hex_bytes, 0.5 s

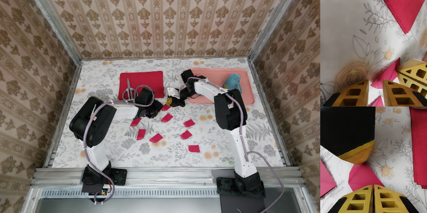R 27 835 496, -75 65 -13, -18 -1 98, 0. L -22 834 464, 48 77 41, 59 -64 49, 14. Camera 851, -2 87 50, 100 2 0

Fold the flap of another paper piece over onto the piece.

8088037FC800800800FFF7FF8038007F78137EFD71
